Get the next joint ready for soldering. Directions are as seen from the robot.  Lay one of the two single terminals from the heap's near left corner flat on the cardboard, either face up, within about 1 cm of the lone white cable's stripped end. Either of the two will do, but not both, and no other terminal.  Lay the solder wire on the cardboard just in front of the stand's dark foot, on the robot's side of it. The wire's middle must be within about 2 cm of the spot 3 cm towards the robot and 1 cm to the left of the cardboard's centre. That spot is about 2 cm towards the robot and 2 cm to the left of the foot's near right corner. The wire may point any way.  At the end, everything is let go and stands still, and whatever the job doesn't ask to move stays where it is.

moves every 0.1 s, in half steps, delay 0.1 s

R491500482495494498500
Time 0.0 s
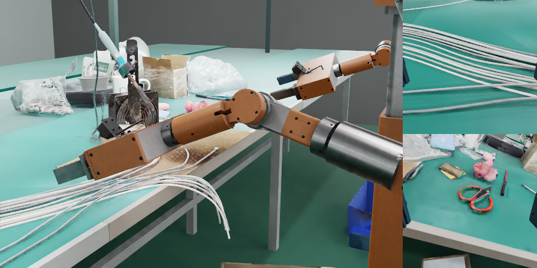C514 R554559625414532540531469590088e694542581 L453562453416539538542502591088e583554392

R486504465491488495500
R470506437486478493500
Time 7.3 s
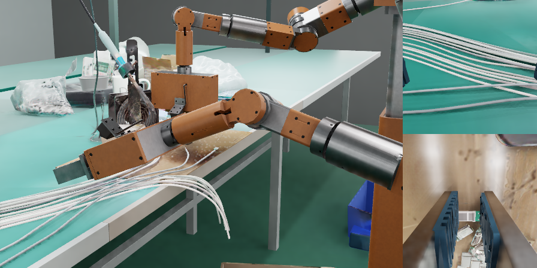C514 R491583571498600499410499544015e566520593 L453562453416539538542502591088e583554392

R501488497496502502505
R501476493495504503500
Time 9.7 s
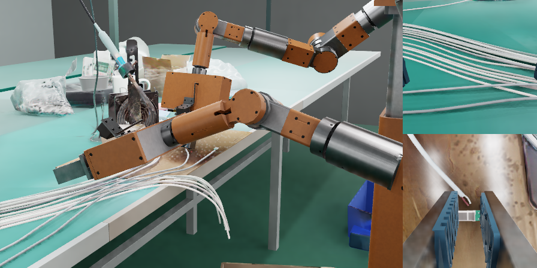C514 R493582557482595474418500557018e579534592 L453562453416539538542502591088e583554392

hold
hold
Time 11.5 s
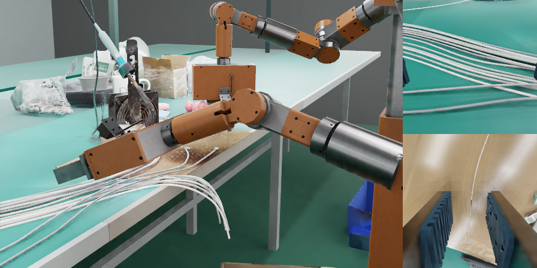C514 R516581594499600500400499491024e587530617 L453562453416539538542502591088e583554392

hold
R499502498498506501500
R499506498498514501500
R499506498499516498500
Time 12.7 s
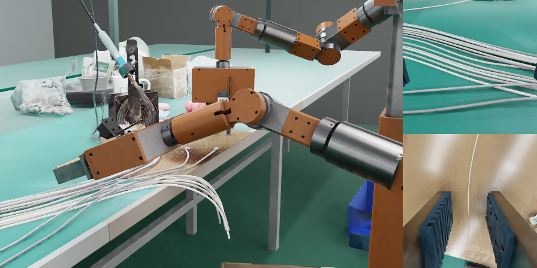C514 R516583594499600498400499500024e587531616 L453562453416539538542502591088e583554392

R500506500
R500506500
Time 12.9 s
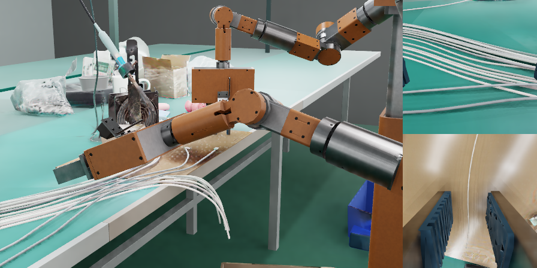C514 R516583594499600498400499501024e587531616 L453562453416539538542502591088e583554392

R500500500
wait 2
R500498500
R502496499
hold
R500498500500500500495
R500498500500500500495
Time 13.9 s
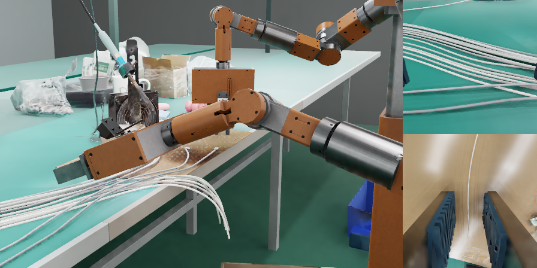C514 R516583594499600498400499501017e587531616 L453562453416539538542502591088e583554392

R500500500500500500492
R500500500500500500494
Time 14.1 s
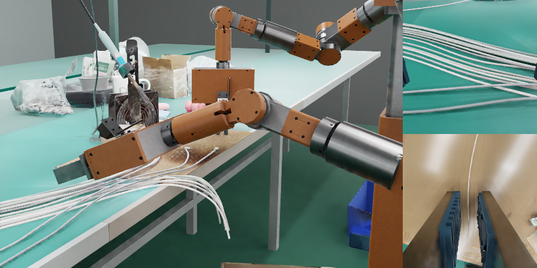C514 R516583594499600498400499501010e587531616 L453562453416539538542502591088e583554392

R500500500500500500495
R500500500500500500495
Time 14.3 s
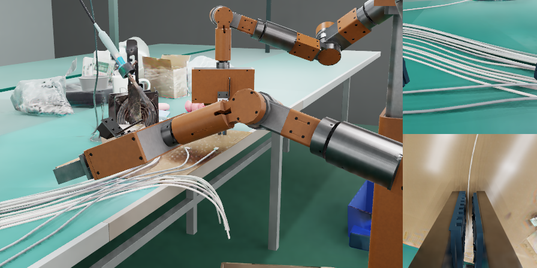C514 R516583594499600498400499501003e587531616 L453562453416539538542502591088e583554392

hold
hold
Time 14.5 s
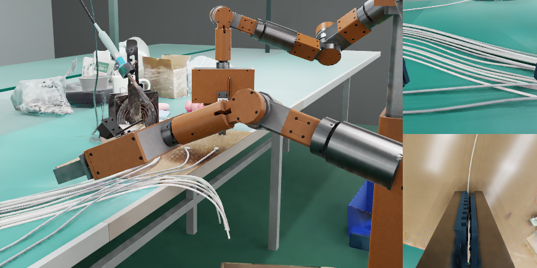C514 R516583594499600498400499501001e587531616 L453562453416539538542502591088e583554392

hold
R493480490500500500505
R488460479
R458456445500502524500
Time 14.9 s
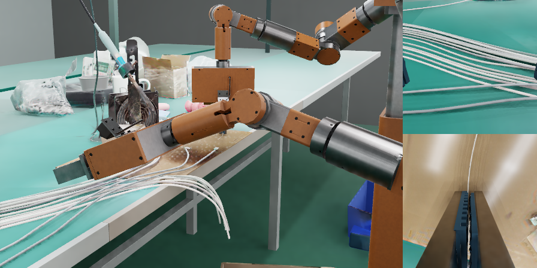C514 R515581593500600499400500501001e586531615 L453562453416539538542502591088e583554392

R432458413502504546500
R424478396502502550500
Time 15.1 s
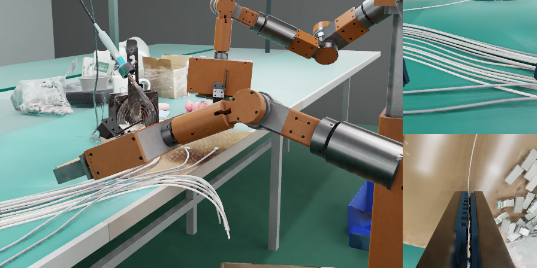C514 R509576587487599500401487502001e585531613 L453562453416539538542502591088e583554392

R418492393500502551500
R430510405499502536500
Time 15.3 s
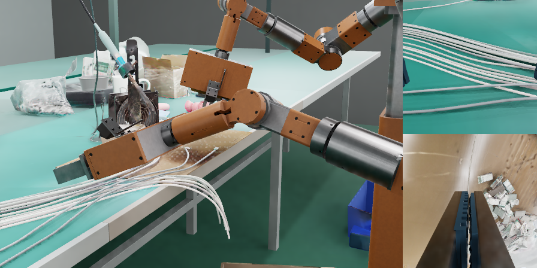C514 R500573576468595500405468503001e586535607 L453562453416539538542502591088e583554392

R440522420500500520500
R457524452500500509500
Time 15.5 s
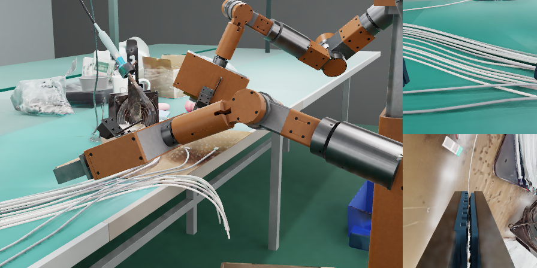C514 R493575566457590500410457504001e587537602 L453562453416539538542502591088e583554392

R475522474
R489514492
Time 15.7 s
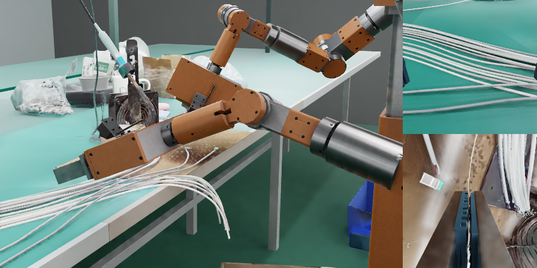C514 R489577562455589500411455504001e585538598 L453562453416539538542502591088e583554392

R498504496
hold
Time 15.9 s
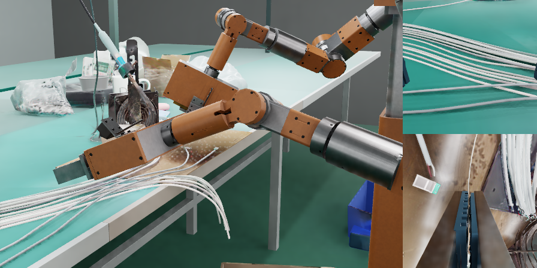C514 R488579562455589500411455504001e585538597 L453562453416539538542502591088e583554392

hold
R497506499
R497512499
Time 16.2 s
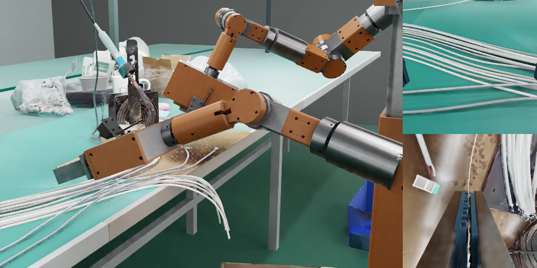C514 R488579562455589500411455504001e585538597 L453562453416539538542502591088e583554392

R500512500
R500510500
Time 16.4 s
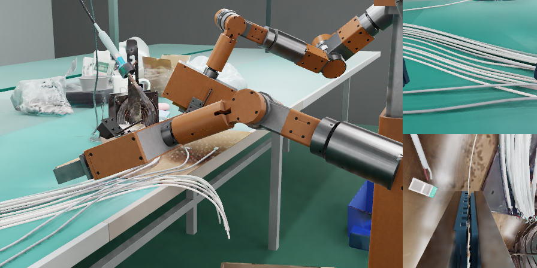C514 R487580561455589500411455504001e585538597 L453562453416539538542502591088e583554392

R500506500
R500504500
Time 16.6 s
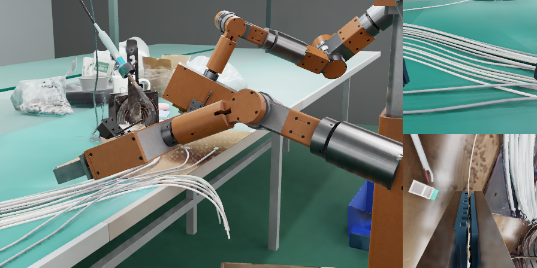C514 R487580561455589500411455504001e585538597 L453562453416539538542502591088e583554392

hold
hold
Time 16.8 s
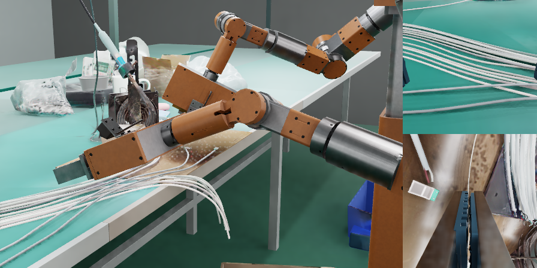C514 R487581561455589500411455504001e586538597 L453562453416539538542502591088e583554392

hold
hold
R500500500500500500514
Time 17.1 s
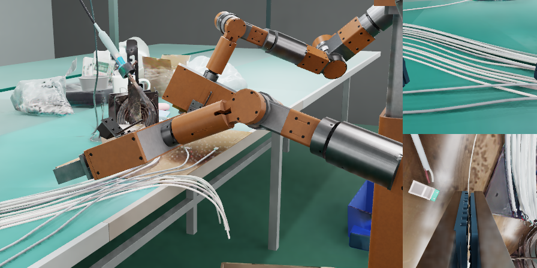C514 R487581561455589500411455504001e586538597 L453562453416539538542502591088e583554392

R500500500500500500510
hold
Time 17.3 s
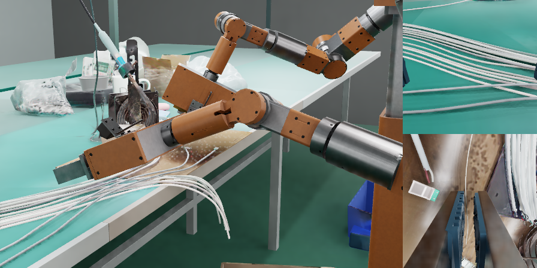C514 R487581561455589500411455504009e586538597 L453562453416539538542502591088e583554392

R500498500
R510484502496502497500
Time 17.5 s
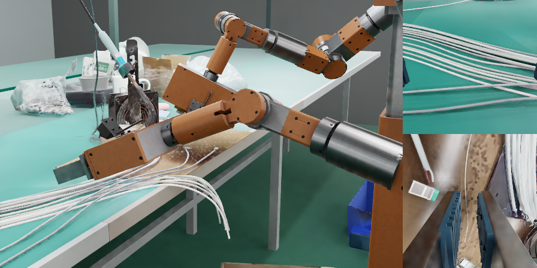C514 R487581561455589500411455504011e586538597 L453562453416539538542502591088e583554392

R519472502492502497500
R528468507470508492519
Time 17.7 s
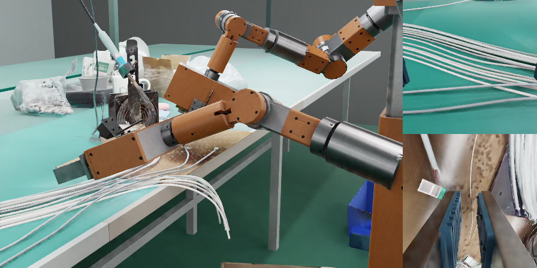C514 R489579561456590499410456505011e586538597 L453562453416539538542502591088e583554392

R536470512448516485519
R541472521440520482540
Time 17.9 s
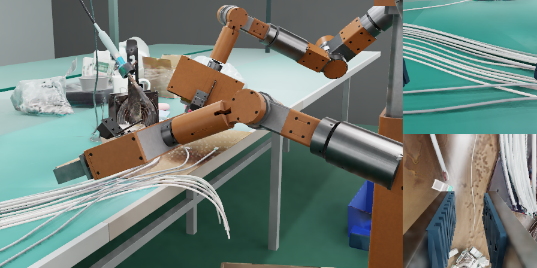C514 R492575561459590487409461514024e588538600 L453562453416539538542502591088e583554392

R543476522439520483540
R542482524440520482540
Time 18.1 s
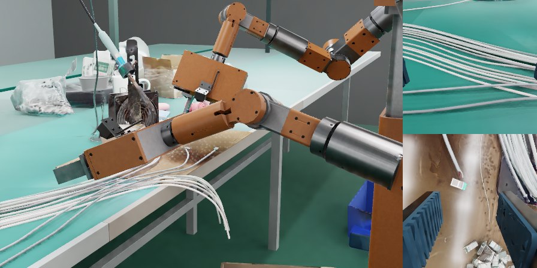C514 R497572563464588469408472528045e591540602 L453562453416539538542502591088e583554392

R541484525445518482536
R532488520458514487524
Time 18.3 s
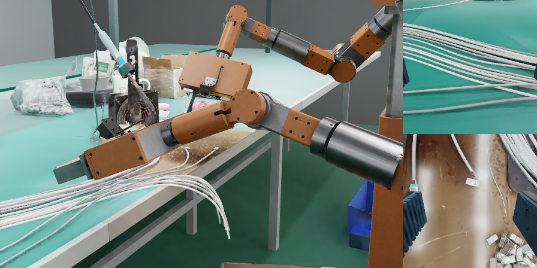C514 R501570565467582453409486539070e596542604 L453562453416539538542502591088e583554392

R522492514469510490511
R511496508484506494500
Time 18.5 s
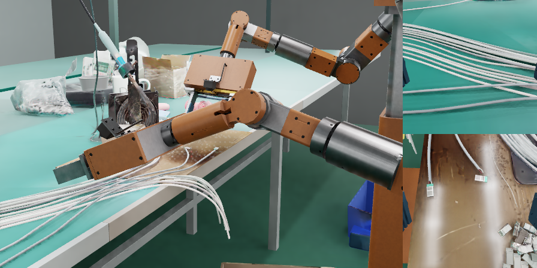C514 R504569567468576443411496545087e598543605 L453562453416539538542502591088e583554392

R502500504
hold
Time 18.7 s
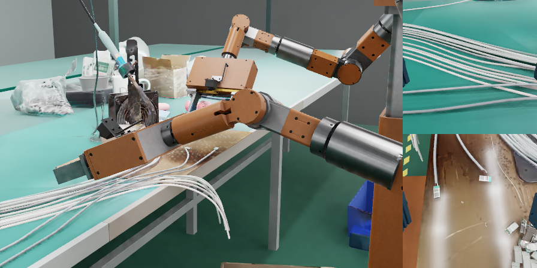C514 R505569567468574440411499546087e599543605 L453562453416539538542502591088e583554392

hold
hold
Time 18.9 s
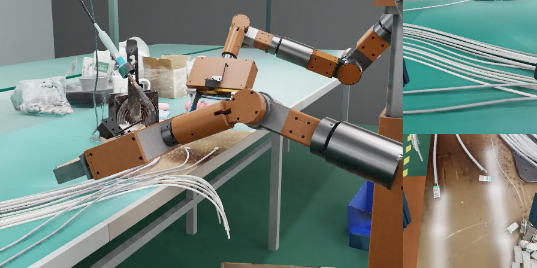C514 R505569567468574440411499546087e599543605 L453562453416539538542502591088e583554392

hold
hold
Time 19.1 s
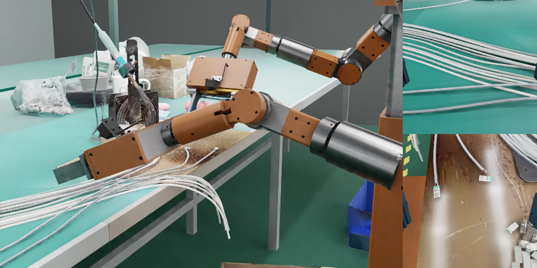C514 R505569567468574440411500546087e599543605 L453562453416539538542502591088e583554392

hold
hold
